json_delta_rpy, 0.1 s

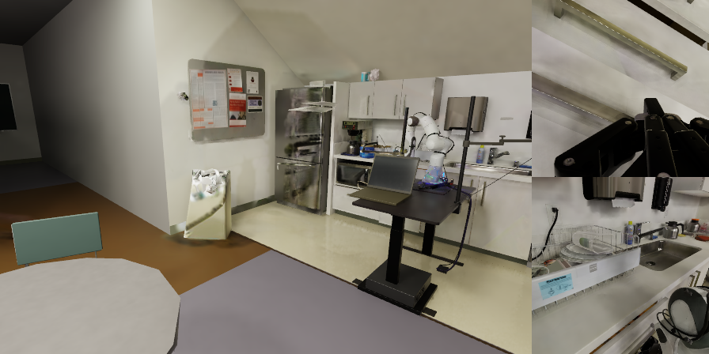R 325 427 -131, 59 4 -81, -40 88 -25, 0. Camera -3007 -694 587, 71 67 -23, 69 -73 0

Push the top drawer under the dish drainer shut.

{"arm": {"position": {"x": 7.6, "y": 0.0, "z": 0.4}}}
